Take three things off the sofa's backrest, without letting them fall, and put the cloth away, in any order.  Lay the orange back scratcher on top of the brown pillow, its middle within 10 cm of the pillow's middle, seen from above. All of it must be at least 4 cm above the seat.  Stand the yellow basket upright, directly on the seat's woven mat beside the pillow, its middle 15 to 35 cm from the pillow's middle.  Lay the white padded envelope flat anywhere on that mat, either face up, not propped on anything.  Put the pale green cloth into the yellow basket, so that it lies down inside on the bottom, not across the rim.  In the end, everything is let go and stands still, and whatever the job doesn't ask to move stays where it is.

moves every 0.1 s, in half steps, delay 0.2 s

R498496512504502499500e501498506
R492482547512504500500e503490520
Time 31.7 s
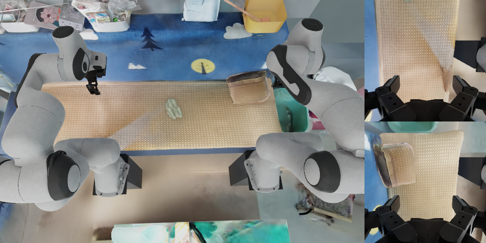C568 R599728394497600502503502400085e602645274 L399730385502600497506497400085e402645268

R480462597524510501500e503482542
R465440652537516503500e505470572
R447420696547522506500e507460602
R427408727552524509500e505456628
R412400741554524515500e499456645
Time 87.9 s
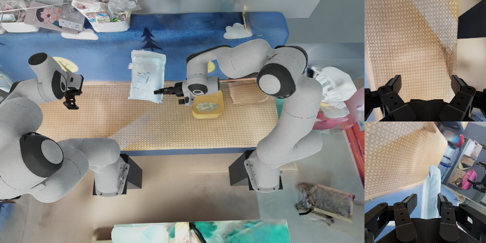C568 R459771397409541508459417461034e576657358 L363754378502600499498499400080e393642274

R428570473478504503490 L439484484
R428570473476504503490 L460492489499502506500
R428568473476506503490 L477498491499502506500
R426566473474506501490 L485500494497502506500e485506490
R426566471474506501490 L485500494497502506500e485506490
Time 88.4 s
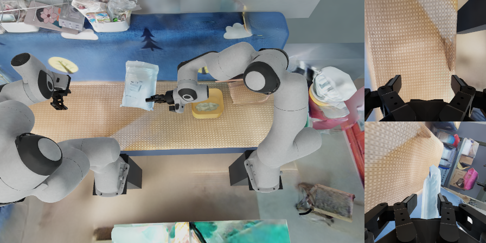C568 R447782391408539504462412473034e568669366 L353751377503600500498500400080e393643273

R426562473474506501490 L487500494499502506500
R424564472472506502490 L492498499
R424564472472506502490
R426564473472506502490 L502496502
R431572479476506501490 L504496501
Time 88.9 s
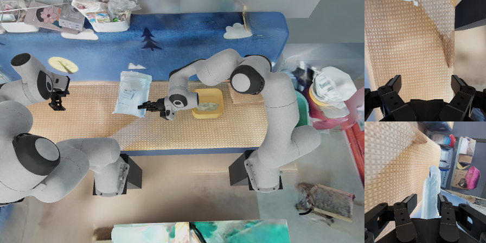C568 R434794385407536501464408486034e559683371 L351751376500600499496499400080e392643273

R435580484480504501490 L504496499
R442582489484504500490
R449588495488502500490
R455592498492502499490
R464572501 L502504498
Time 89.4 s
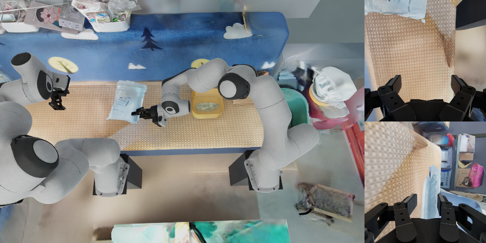C568 R424807380406535499465406498034e551698371 L351751376500600499497499400080e391644272

R474558503 L502504498
R480544503 L502504498
R484530504 L502504498
R488520502 L500504498
R488508500496498502518
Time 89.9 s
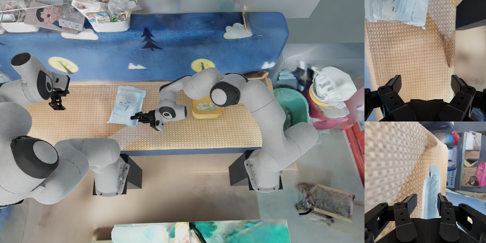C568 R420821380407535500465407499034e545710370 L351751376500600499497499400080e391644272

R490500497494496503518
R489494495494496503518
R490492497494498501513
R491494495494498501500
R493496493494498501500
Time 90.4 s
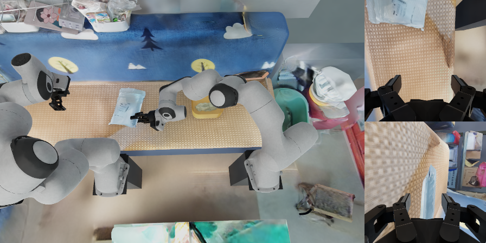C568 R419824381406535500465406499052e545713369 L351751376500600499497499400080e391644272

R495496493
R498498496
hold
hold
hold
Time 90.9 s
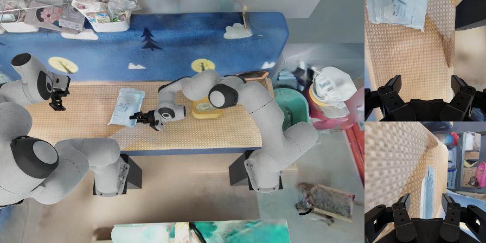C568 R418823380406535499465406500052e544713369 L351751376500600499497499400080e391644272

R530506500
R561510500
R566510499
R589508501
R601502499
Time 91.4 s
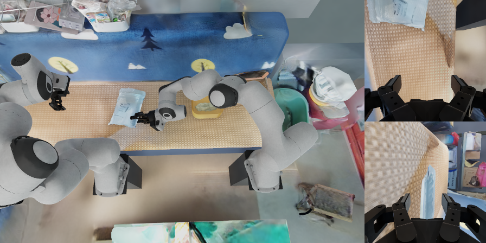C568 R420824380406535499465406502052e545713370 L351751376500600500497500400080e391644272

R592494496
R588478495506496501500
R580462492506496501500
R563430490506496501500
R551406489506496501500
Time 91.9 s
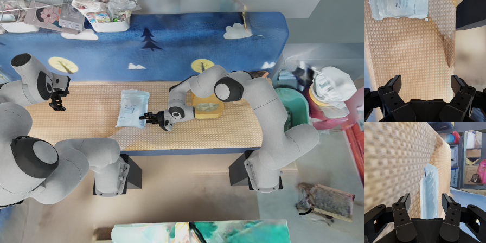C568 R433828382406535499465406504052e552710375 L351751376500600500497500400080e391644272

R541394489506496499500
R535388487506498499500
R533398488
R535414487
R535432489
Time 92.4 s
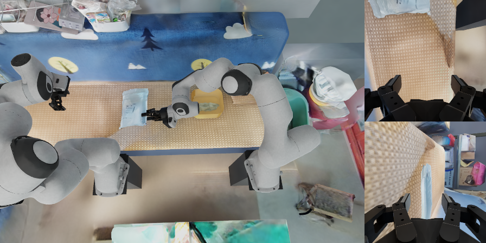C568 R437815382406533498467406501052e557699376 L351751376500600500497500400080e391644272

R533446492
R531460494 Le492502497
R529466494 Le490502497
R528470494
R528472494 L504500501
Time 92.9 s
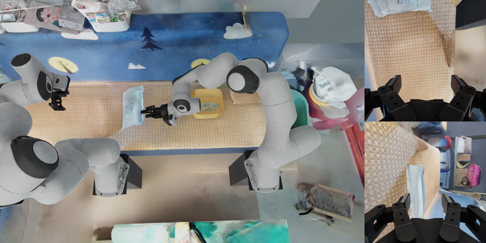C568 R438804381406533497467406500052e560689375 L351751376499600499497499400080e391644272

R528474494499504496500 L506498503
R529474494499504496500 L506498503
R530474496499504494500 L504498503
R528478496499504494500 L502496502
R528484496499504494500 L500496500
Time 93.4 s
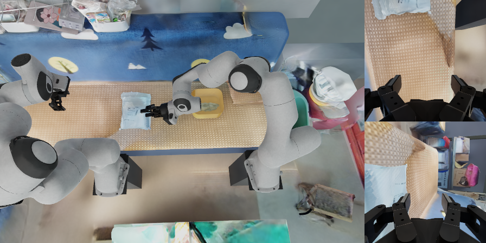C568 R439800381406533497467405500052e561686374 L351751376500600499496499400080e390644272

R526488495499504496500 L500496500
R526492495499504496500
R526494495499504496500
R526494497499504496500
R524494497
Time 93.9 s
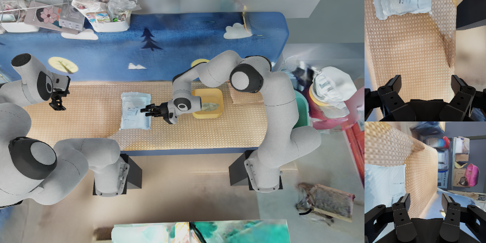C568 R439799381406533497467406500052e562685374 L351751376500600500497500400080e390644271

R518494498
R510494499
hold
hold
R494504501
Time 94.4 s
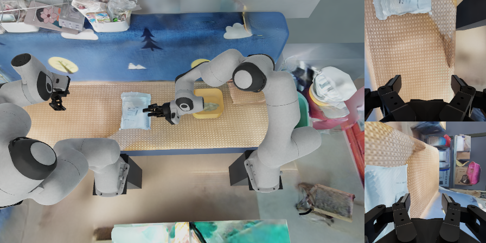C568 R443798381406535498465406501052e563682373 L351751376500600500497500400080e390644271

R494506501
R496506501
R496506501
R496506501
R496506501
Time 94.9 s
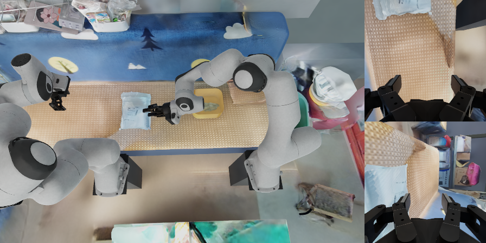C568 R443797380406535498465406500052e563682373 L351751376500600500497500400080e390644271

R496506501
R496506501
R496506502
R494504503
R494502503
R495500505
R494500503
R496500502
hold
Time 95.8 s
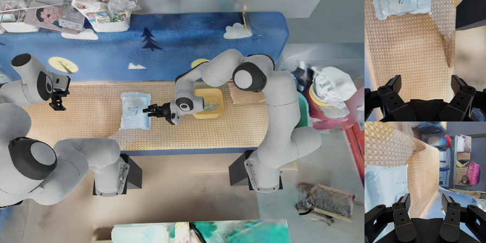C568 R442798380406535499465406500052e563682373 L351751376500600500497500400080e390644271

hold
hold
hold
hold
hold
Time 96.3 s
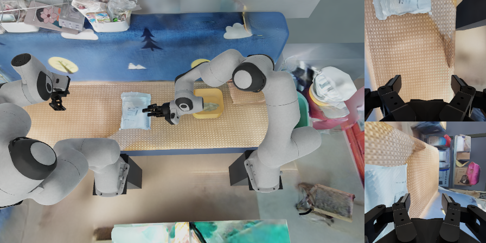C568 R442798381406534499466406500052e563683373 L351751376500600500497500400080e390644271

done
